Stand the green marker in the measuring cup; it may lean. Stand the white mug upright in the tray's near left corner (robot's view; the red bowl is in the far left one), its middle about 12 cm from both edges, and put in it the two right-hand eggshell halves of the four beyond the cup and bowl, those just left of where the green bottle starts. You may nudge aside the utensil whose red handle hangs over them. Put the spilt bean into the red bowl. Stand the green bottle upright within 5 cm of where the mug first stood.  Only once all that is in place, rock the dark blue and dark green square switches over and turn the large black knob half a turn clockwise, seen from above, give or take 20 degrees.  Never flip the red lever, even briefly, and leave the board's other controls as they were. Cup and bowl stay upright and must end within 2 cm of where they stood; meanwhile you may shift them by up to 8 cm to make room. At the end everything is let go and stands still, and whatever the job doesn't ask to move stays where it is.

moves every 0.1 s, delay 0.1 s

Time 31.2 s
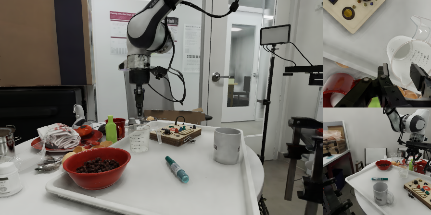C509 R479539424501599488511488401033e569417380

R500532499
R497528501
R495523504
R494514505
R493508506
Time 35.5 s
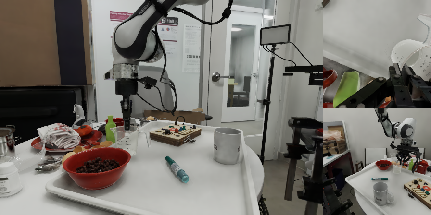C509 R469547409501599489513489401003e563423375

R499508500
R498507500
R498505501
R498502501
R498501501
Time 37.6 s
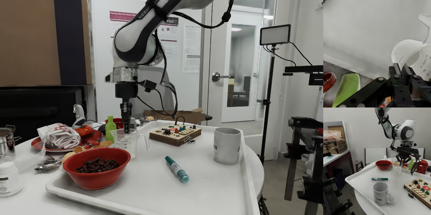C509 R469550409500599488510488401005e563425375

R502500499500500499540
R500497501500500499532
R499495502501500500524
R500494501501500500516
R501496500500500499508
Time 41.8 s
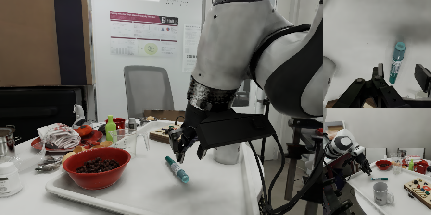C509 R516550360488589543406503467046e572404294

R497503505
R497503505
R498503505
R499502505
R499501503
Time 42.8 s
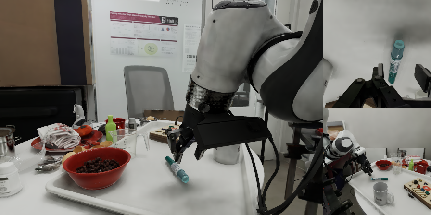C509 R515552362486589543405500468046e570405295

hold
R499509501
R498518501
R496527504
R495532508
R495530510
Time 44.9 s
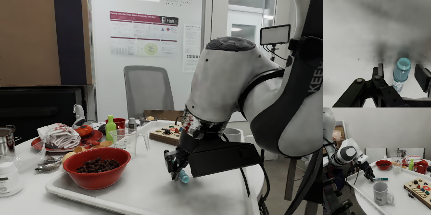C509 R513565364486589543405500468046e562417298

R500500500500499500460
R500500500500499500460
R500500500500500500466
R501500500500500499474
R501500500500500499479
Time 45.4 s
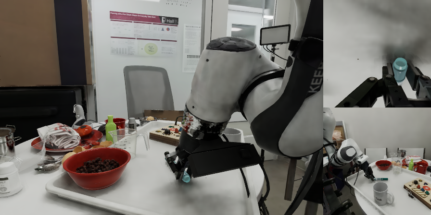C509 R513565364485589543405500468021e562417298

R501500500500500499479
R501500500500500499479
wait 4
R500486500
R499473500
R498464501498500499490
R498459499496500499490
R499446499485503499490
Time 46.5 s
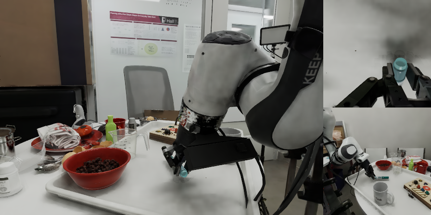C509 R512562365485589544405500469021e563415298

R499435500475506499490
R496423502466508499490
R495430502471506500490
R492422503470505502490
R497439496478502502490
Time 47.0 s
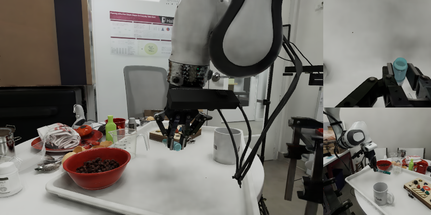C509 R508543369490598520402494480021e571391325

R496447492475503501490
R493451493473505500490
R489459495473505500490
R484465500476505501490
R478471502476505501490
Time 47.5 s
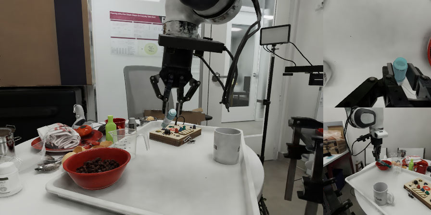C509 R505524371490599490401489491021e586379345

R473475503476505501490
R458481512471507501490
R444487522466509502490
R440498525466509502490
R440507525467508502490
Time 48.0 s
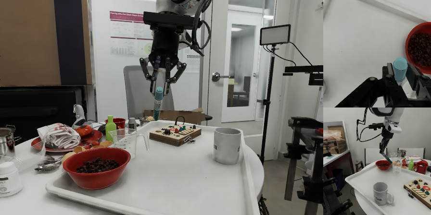C509 R496512377487590459401488505021e586382354

R447514518474506502490
R452514511479504502490
R451512510481504502490
R448507512480504502490
R452505512481505501490
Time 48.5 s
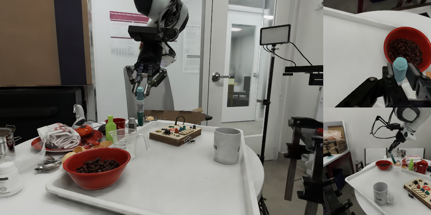C509 R482514387482575436402490516021e575398369

R458506512483505500490
R468507505488504500490
R476505499492503500490
R481503493494503499490
R484500491496502499490
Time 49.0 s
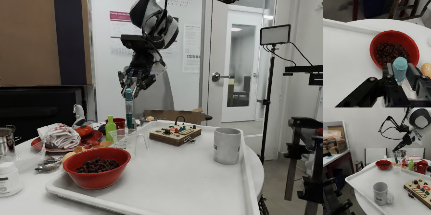C509 R474516393479566427402492520021e571412378

R487499490496502499490
R489499491496502499490
R491501492497502499490
R494503495
R497503497
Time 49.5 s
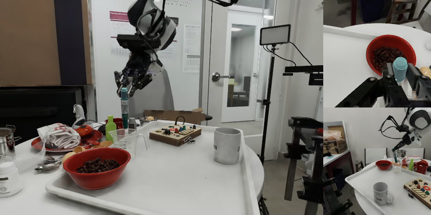C509 R471515391478563426403493522021e570414378

R499502499
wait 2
R501499501
R502499501
R502499501
hold
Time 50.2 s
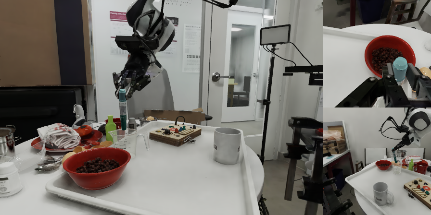C509 R470516390478563425403493523021e569415378

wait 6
R501510502
R500521504
R500533507
R498543509
R496549511
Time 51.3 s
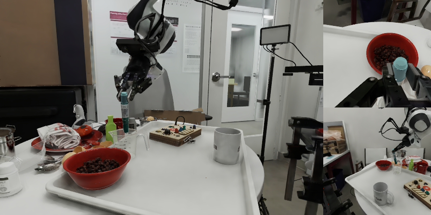C509 R471519391479563425403495523021e568417378

R494550513501499503490
R492545514501499504490
R492539514502499504490
R492532514502500504490
R492527513502500504490
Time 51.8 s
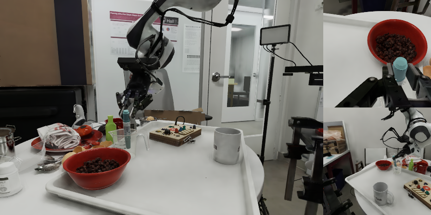C509 R471533393480563425403496523021e566427381

R493520511502500504490
R493514509502499504490
R494511508502499503490
R495509507502499503490
R496509506501499503490
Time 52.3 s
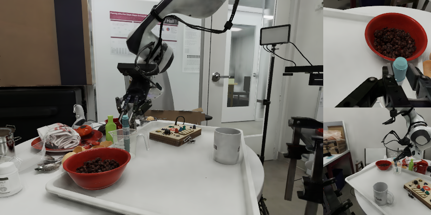C509 R470536394479563425403496523021e565432382

R497509505
R498509504
R499506503
R499504502
hold
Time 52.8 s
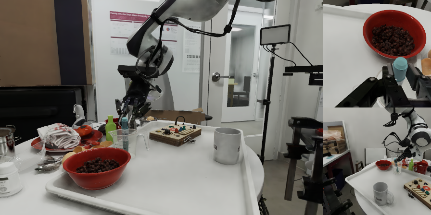C509 R470538395478562425403493522021e565434382

hold
hold
hold
hold
hold
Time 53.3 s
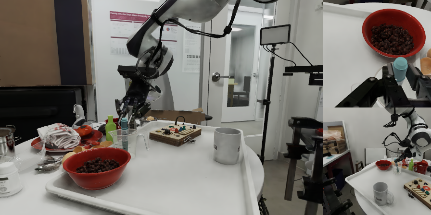C509 R469539396478563425403492522021e565435383

hold
R501499500500501499521
R501499500500501499521
R501499500500501499521
R501499499500500499513
R501499499500500499505
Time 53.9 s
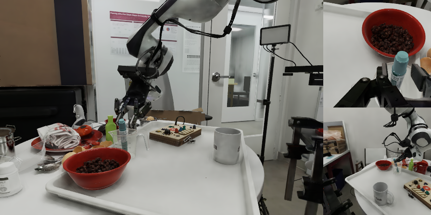C509 R469539396478563425403492522039e565435383

hold
hold
hold
hold
hold
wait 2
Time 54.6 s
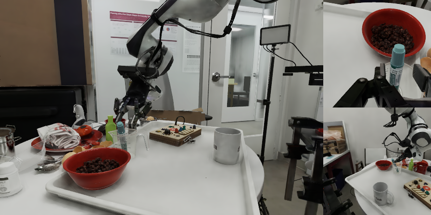C509 R469539396478563425403493522041e566434383

R504488508
R506476517
R512469521
R517466522
R524474516503494502500
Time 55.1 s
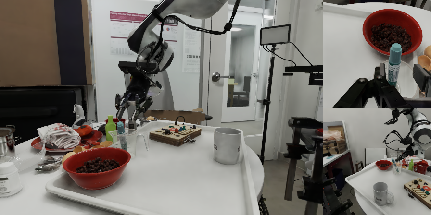C509 R470534400478564426403493522041e566431383

R531482507507489503500
R547492494513480506500
R560497485517474508500
R571500480521470509500
R578500477523467510500
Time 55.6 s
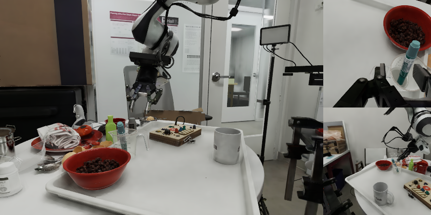C509 R482530403489573433401487503041e570419381

R583498475524466510500
R587497475524466511500
R588496474524466511500
R590496474524465511500
R589496475523465510500
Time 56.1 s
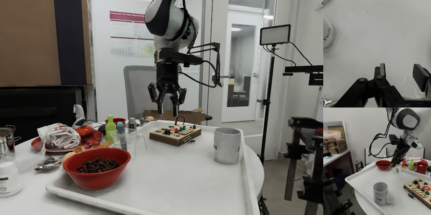C509 R508532397503590457410484459041e577395368

R588495475523465510500
R582495477522466510500
R576495479522467510500
R561494482518471509500
R547494486515475508500
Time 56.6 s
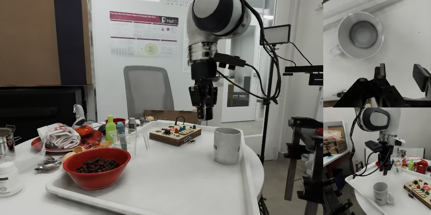C509 R535534390505599488436494424041e590379356

R535497490510482506500
R529501494506488504500
R519507497503493502500
R511511501502495501500
R505509503501496501500
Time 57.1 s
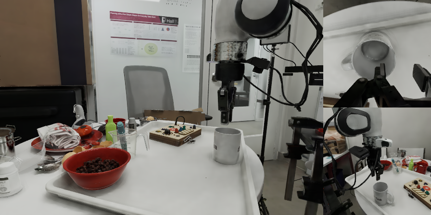C509 R547535386501600499449500414041e597375351

R502507505501496501500
R500505505500496501500
R500504505500497500500
R500504505
R500503505
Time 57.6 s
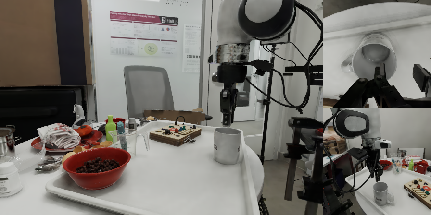C509 R548536386501600500450500414041e596375352

R500503505
R499503504
R498502503
R497501502
R497500501
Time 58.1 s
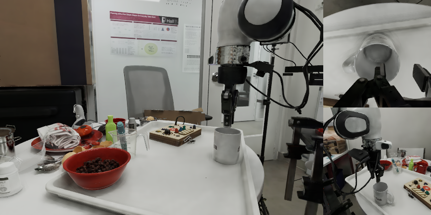C509 R549537387501600500452501412041e595376352

R498500500
hold
hold
hold
hold
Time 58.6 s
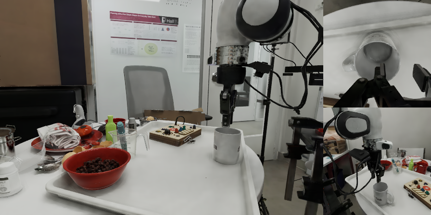C509 R548537387501600500452500413041e594376353

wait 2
R499511497
R498523495
R498531496
R499535498
R499532501
R498526503
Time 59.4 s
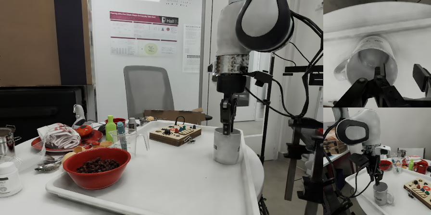C509 R548544385501600500451500413041e589380356

R497516504
R497508503
R497503503
R498500502
R498499502
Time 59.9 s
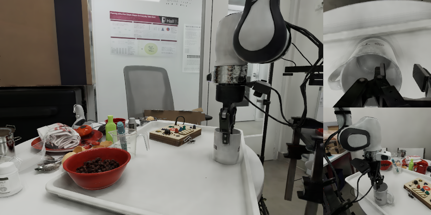C509 R548549385501600500451500413041e584384359

R499500502
hold
hold
hold
hold
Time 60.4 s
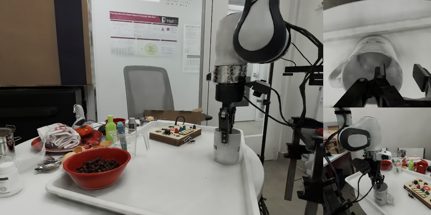C509 R547549386501600500451500413041e584384359

hold
R500500499500500500460
R500500499500500500460
R500500500500500500462
R500500500500500500470
R500500500500500500479
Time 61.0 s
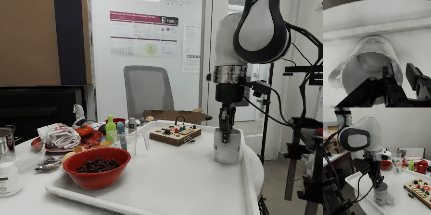C509 R547549386501600500452500413017e584384359

R500500500500500500487
R501500500500500500495
hold
hold
hold
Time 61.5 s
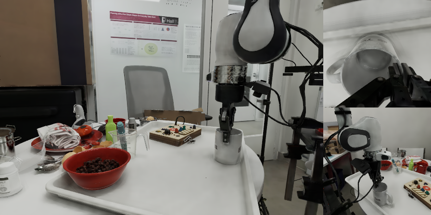C509 R547549386500600500452500413005e584384358

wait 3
R500489499
R499478499
R490473486
R482470472
R469473449
R460478431
R456482420
R454486419
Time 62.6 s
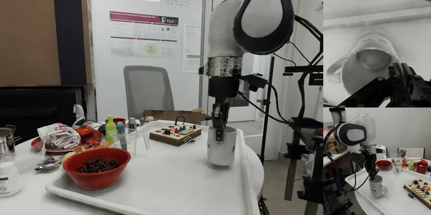C509 R537544372499600500454500411005e584381350

R453488424500503499496
R453489430501503499496
R458492443501504499496
R463496452501503498496
R473504468501503498496
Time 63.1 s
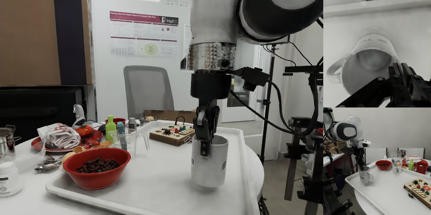C509 R521542343498600499454499411005e581382335

R480510480501503498496
R488515492501503498496
R492517497501503498496
R493515498501503498496
R493512498501503499496
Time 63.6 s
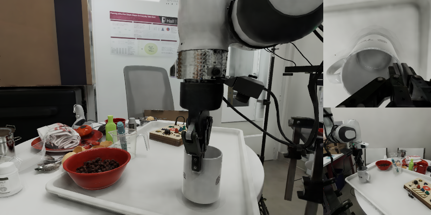C509 R517546337500600500454500411005e576385332

R492508497501503500496
R492505497501503501496
R492502497500503501496
R500500500500500500496
hold
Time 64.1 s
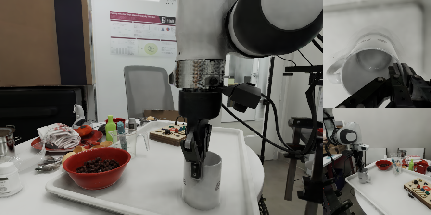C509 R517549337501600500454501411005e573388331

hold
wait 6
R500500500500500500537
R500500500500500500537
R500500500500500500535
R500500500500500500526
